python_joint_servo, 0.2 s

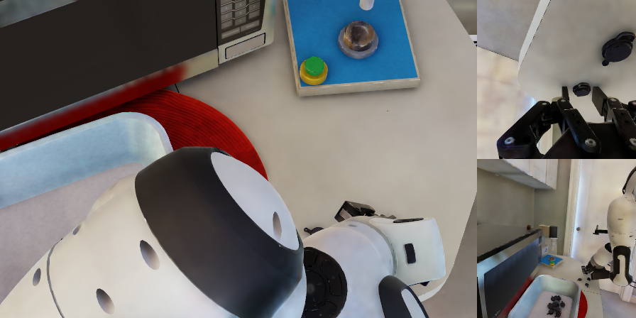R joints 28 68 -34 -136 15 212 61, 469 -232 14, 32 -55 -77, 86 51 -1, 37. Camera 162 90 954, 45 -14 -88, -31 -95 0
arm.servo_j([0.495, 1.195, -0.588, -2.365, 0.266, 3.694, 1.071])
arm.gripper.move(0.037)

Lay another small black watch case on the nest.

arm.servo_j([0.485, 1.204, -0.585, -2.363, 0.259, 3.717, 1.074])
arm.gripper.move(0.029)
